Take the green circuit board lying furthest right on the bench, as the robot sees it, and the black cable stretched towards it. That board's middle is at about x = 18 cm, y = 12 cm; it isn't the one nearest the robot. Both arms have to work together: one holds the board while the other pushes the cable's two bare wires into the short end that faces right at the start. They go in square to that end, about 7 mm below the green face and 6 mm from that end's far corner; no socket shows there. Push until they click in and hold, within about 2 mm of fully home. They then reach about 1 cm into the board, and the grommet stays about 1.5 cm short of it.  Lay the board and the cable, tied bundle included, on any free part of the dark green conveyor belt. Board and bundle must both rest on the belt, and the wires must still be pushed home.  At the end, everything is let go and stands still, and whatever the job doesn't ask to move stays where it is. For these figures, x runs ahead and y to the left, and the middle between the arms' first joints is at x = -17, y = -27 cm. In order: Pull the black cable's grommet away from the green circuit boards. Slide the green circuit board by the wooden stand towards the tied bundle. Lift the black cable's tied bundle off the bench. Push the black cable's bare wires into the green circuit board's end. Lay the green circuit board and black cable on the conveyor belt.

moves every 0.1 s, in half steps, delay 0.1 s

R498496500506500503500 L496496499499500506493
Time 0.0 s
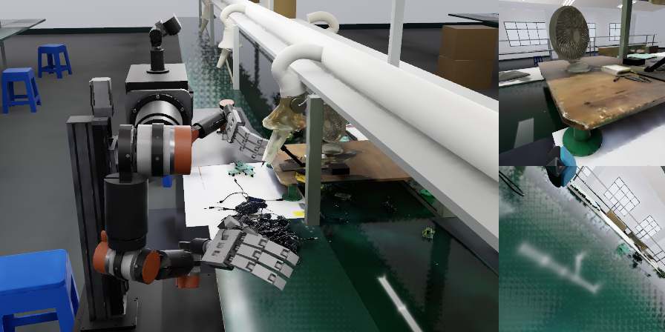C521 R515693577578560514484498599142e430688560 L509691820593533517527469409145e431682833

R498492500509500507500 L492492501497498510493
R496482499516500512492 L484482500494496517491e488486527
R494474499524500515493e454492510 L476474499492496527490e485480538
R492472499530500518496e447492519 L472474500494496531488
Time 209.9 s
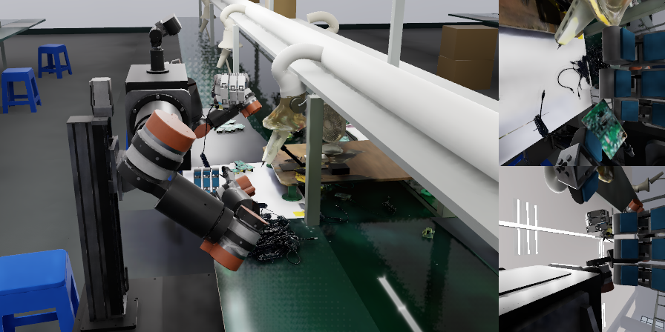C521 R473675699502413549567465434035e498666571 L474640785496589454545460420009e444675835

L494498527500496500500
L496498528500496500500e507502493
L498498518e517506482
L498496518498494500500
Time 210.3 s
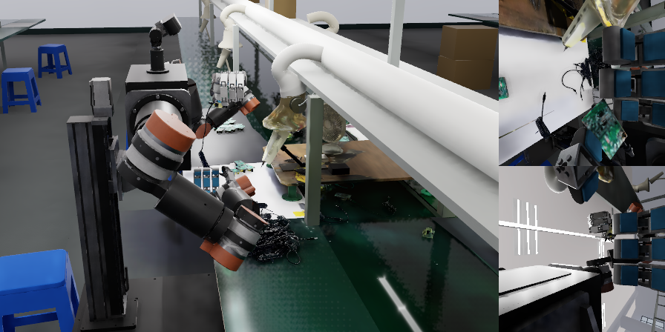C521 R473675699502413549567465434035e498666571 L473639790497589454547460421009e444675835

L496498526500494500500
L496500528500494500500e509500495
L494498525e514502490
L496496526498494500500
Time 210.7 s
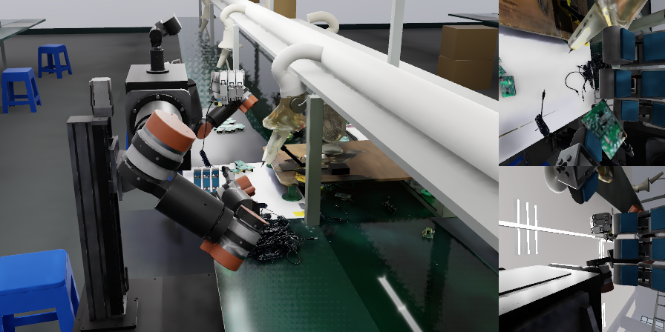C521 R473675699502413549567465434035e498666571 L472639795499588453550460423009e445675834

L496498528500494500500
L494500527500494500500e508496499
L495500522e515498492
L497498522500494498500
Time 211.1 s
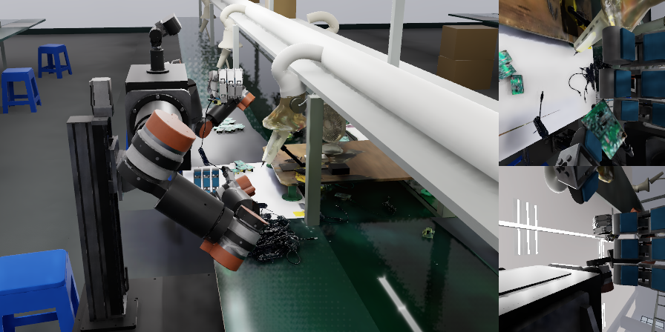C521 R473675699502413549567465434035e498666571 L471639801501588453553460425009e446675835

L496498526500494500500
L494498527500494500500e510494501
L494498527500494500500e516492498
L496496528498494498500
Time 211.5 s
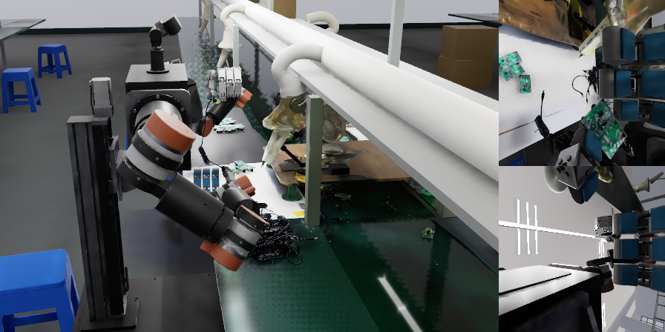C521 R473675699502413549567465434035e498666571 L470638806503588453556460428009e447673836

L496498528500494500500
L496500528500494500500
L495498522e510492503
L495498522500496500500e512492502
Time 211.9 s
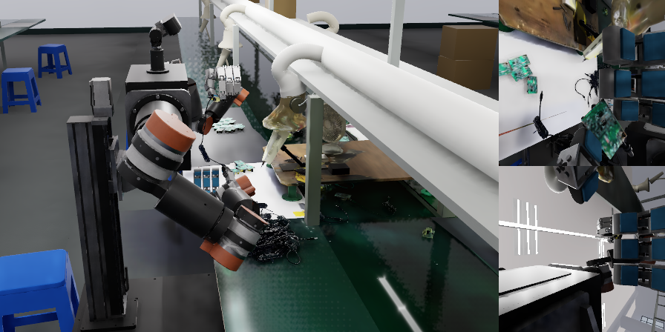C521 R473675699502413549567465434035e498666571 L469638812505588453559459430009e447672838

L496498526500494500500
L494498527500494500500
L494498527500494500500
L496498528500494500500
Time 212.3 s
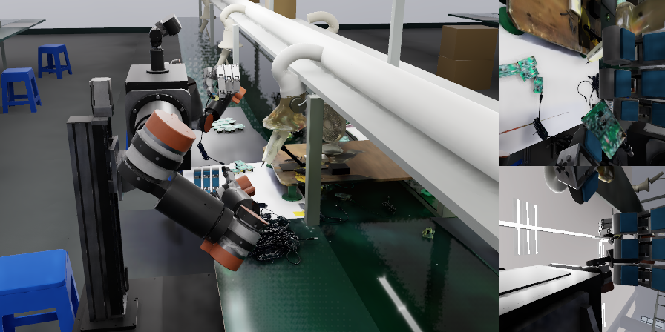C521 R473675699502413549567465434035e498666571 L468638818507588453562459433009e448670841

L494498527500494500500
L494498527498494500500
L497500522
L495500522500496500500
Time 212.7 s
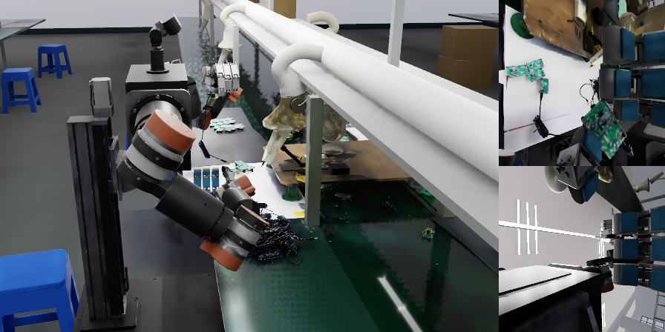C521 R473675699502413549567465434035e498666571 L467637823509588453564459435009e446668844

L494498525500494500500
L496498528500494500500
L496498528500494500500
L494498527500494500500
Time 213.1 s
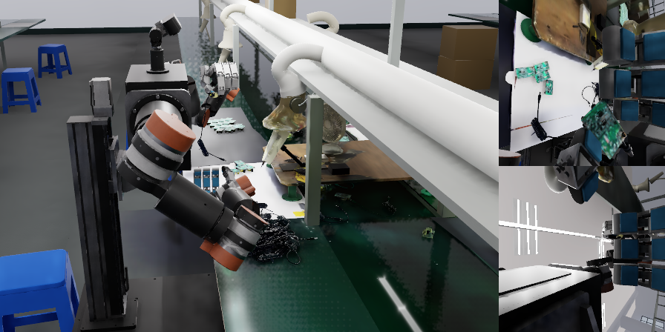C521 R473675699502413549567465434035e498666571 L466637829511588453567459438009e444666848

L494498527500494500500
L494498527500494500500
L497498522
L501500522500494502500
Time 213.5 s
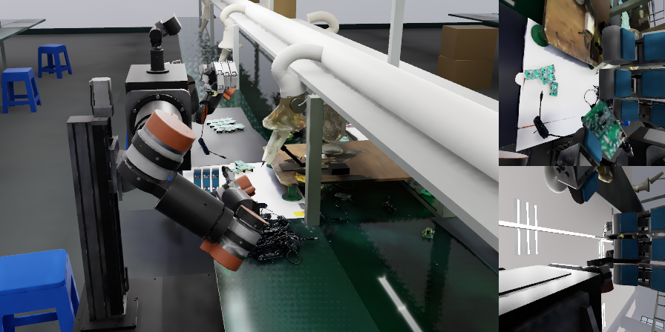C521 R473675699502413549567465434035e498666571 L465637834513587453569459441009e442664851

L503500525500490502500
L502500527498490500500
L504500527498490500500
L504500527500490500500
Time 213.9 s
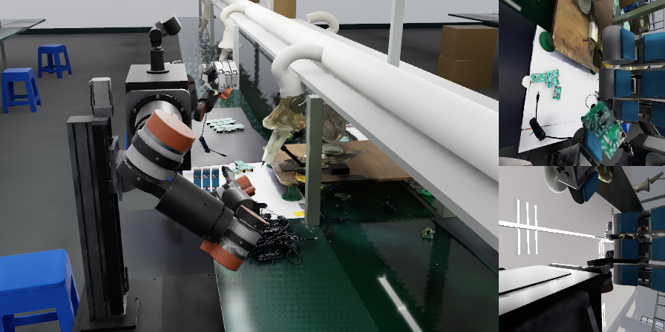C521 R473675699502413549567465434035e498666571 L465637840515587453573458446009e440661854

L502500529500490500500e477488519
L502498516e480494513
L506502513498494502500
L513502520498490502500
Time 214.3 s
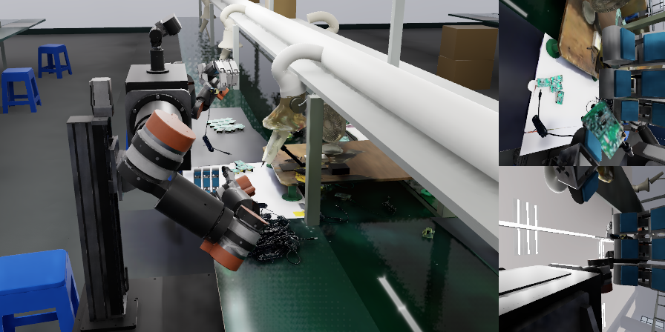C521 R473675699502413549567465434035e498666571 L466637844518587454576458450009e437660857

L515502524498488502500
L513502524498486502500
L513502522498486502500
L512500518500490500500
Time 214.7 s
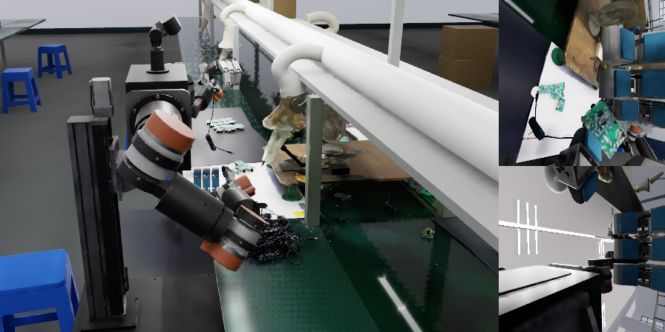C521 R473675699502413549567465434035e498666571 L469637849522586454581458459009e435659858

L512500518500490500500
L515502522498488500500
L515502522498488502500
L515502522498488502500e481500507
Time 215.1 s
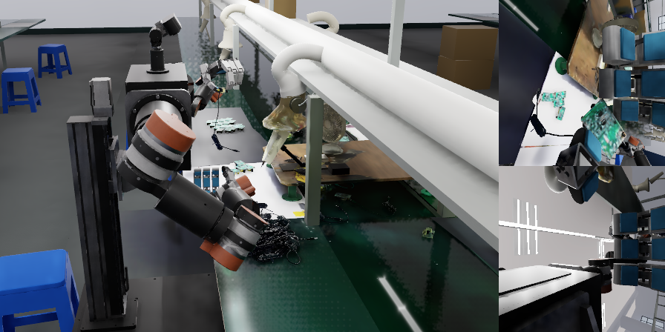C521 R473675699502413549567465434035e498666571 L472638854526586456584458467009e434658859

L515502522498486500500e481500505
L510504517498490502500
L512502518498490502500
L515502520498488502500
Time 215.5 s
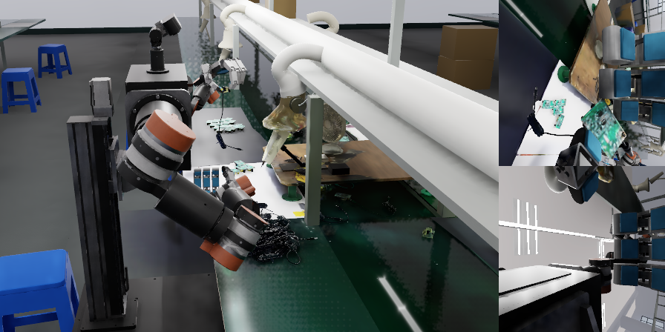C521 R473675699502413549567465434035e498666571 L475638858529585457587458475009e431658860

L515502522498486500500
L515502522498486500500
L515502522498488502500
L512500518500490502500
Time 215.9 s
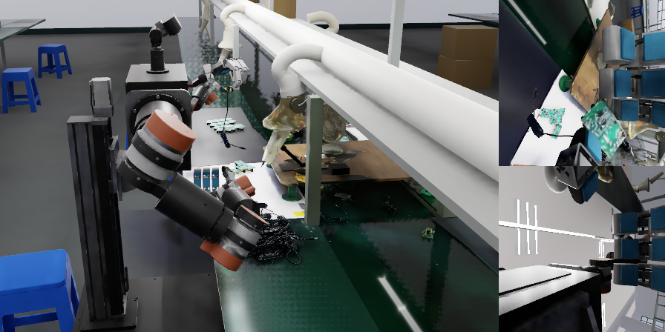C521 R473675699502413549567465434035e498666571 L479638863533585458589458485009e430658861

L512500518500490500500
L515502520498488500500
L515502522498486500500
L515502522498486500500
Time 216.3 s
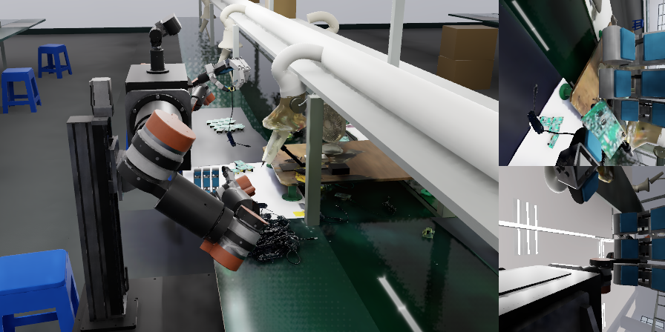C521 R473675699502413549567465434035e498666571 L482639867536585461590458493009e429658861

L515502522498488502500
L512502516498490502500e484504502
L516502512498490500500e480512497
L523506509500488500500
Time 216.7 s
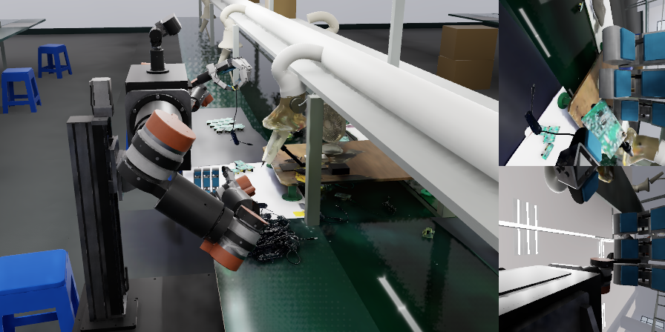C521 R473675699502413549567465434035e498666571 L485639872540584463591458502009e427659860

L525504509498486502500
L523502511498486502500
L523502511498486500500
L515500506500492500500
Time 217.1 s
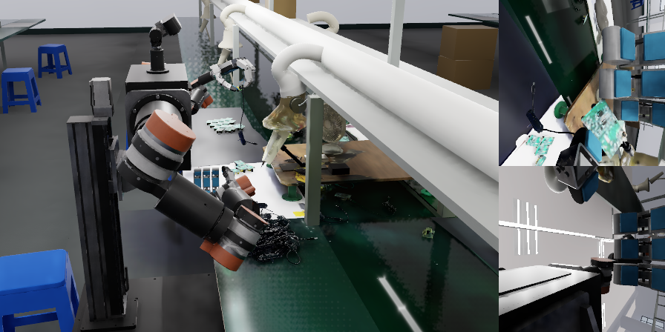C521 R473675699502413549567465434035e498666571 L490640874543584466590459512009e425663858

L516500500500494500500
L525500497500490500500e486520488
L527502498498488500500e482524485
L527506496498490500500
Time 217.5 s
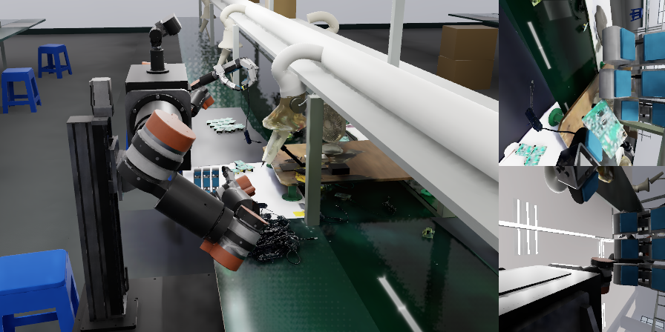C521 R473675699502413549567465434035e498666571 L495639874545583469589459519009e424666856

L527502496500490500500
L527500498500488500500
L520500499500490500500
L521502497500492500500e485512492
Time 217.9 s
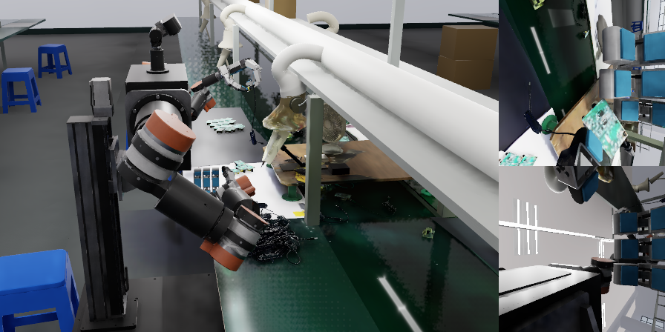C521 R473675699502413549567465434035e498666571 L500640874548583472587459527009e424670852

L525502495498490500500e483514490
L527504494498490502500
L527502496500490500500
L527500496500490500500
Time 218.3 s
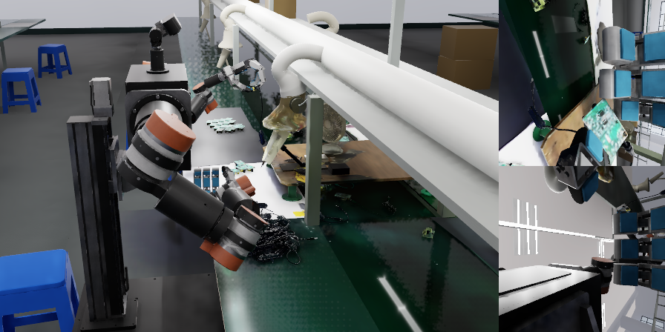C521 R473675699502413549567465434035e498666571 L506640873550583475585459534009e422673849

L527500496498490500500
L523502497500492500500e487510492
L523502497500490500500e483508494
L525504495498490500500
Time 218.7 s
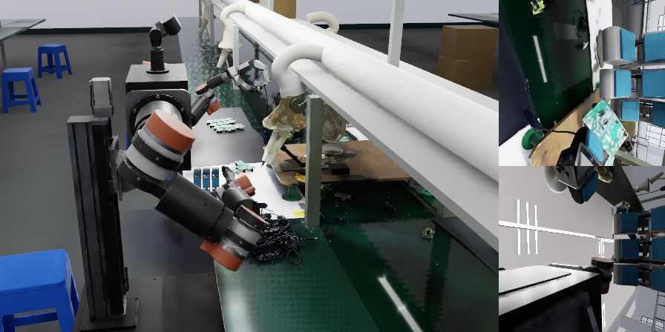C521 R473675699502413549567465434035e498666571 L511640873552583479582459540009e422676846

L527502496498490500500
L527500496500490500500
L527500496500490500500
L527500496498488500500e495508489
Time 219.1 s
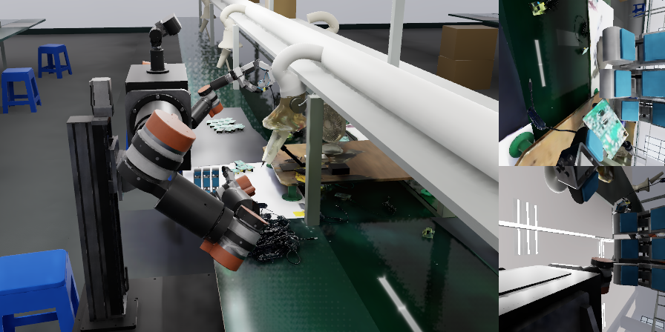C521 R473675699502413549567465434035e498666571 L517641872553583483579460547009e422678843

L523500495500490500500e491506493
L523504493500492500500
L527502496498490500500
L527500496498490500500
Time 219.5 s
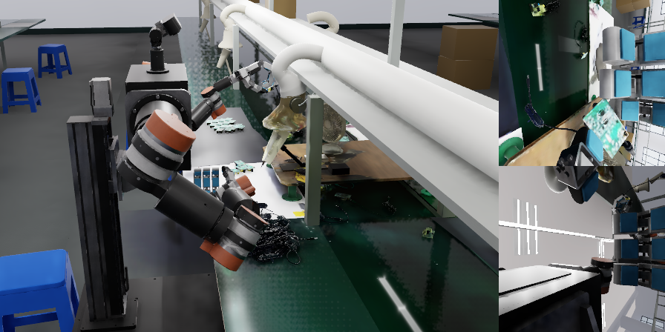C521 R473675699502413549567465434035e498666571 L523641872554583486574460554009e423680840

L527500496500490500500
L527500496500490500500
L527500496500490500500
L523500495500492500500
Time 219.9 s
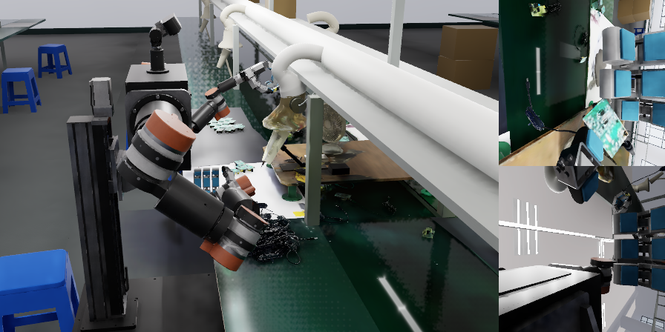C521 R473675699502413549567465434035e498666571 L528641871555583490571460559009e425682837

L523500493498492500500
L525500493498492500500
L527500494500492500500
L527500494500492500500
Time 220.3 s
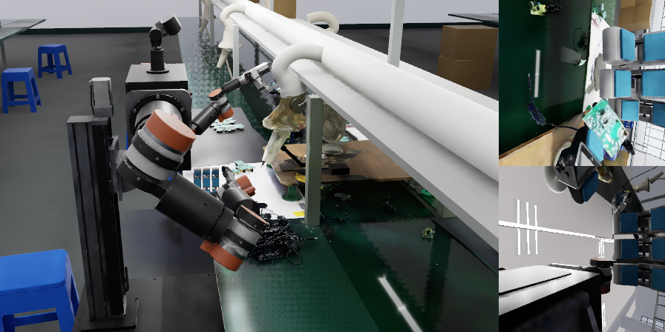C521 R473675699502413549567465434035e498666571 L534642870555583493566461564009e428683834

L527500492500492500500
L527500492500492502500
L517500494
L517500494500498500500
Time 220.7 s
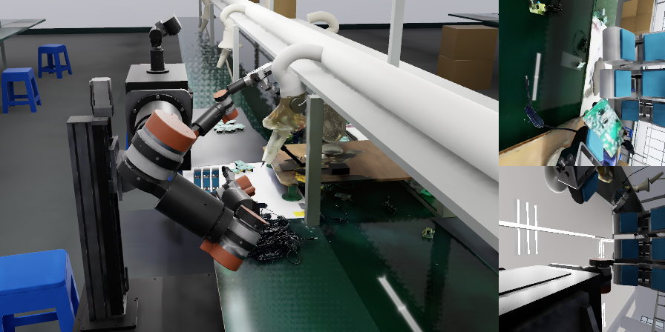C521 R473675699502413549567465434035e498666571 L539642869555583496562462568009e431683831

L523502493498496500500
L525502491498494502500
L526500489500494502500
L523500491
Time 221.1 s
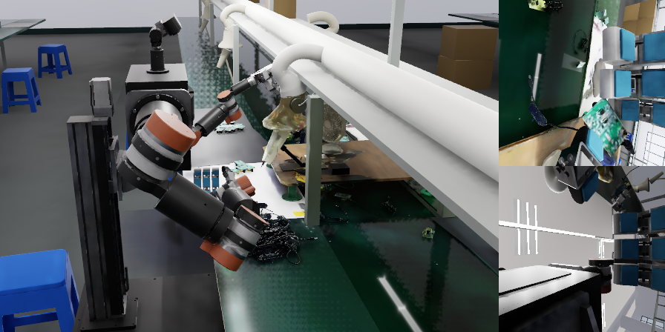C521 R473675699502413549567465434035e498666571 L544642868554584498560463571009e434683829

L521500491500496500500
L521500493
L519500493500496502500
L517500494
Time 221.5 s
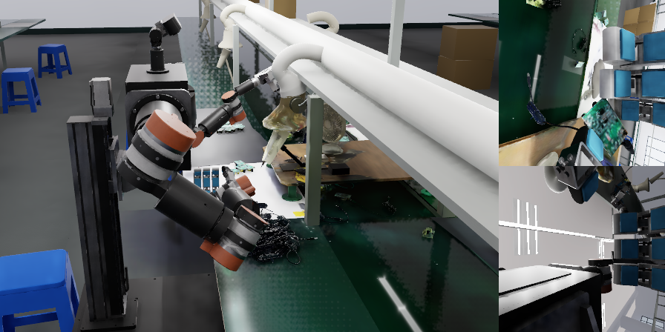C521 R473675699502413549567465434035e498666571 L548643866554584499558463572009e438683827

L513500494500498500500e516500486
L513500496e516500484
L513500496500496500500
L511500495
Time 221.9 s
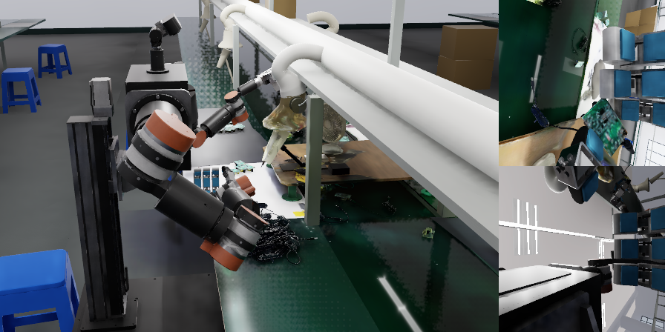C521 R473675699502413549567465434035e498666571 L551643865553585500557464574009e440683825

L509500495
L508500497498498502500
L508498497
L506500497e512500489
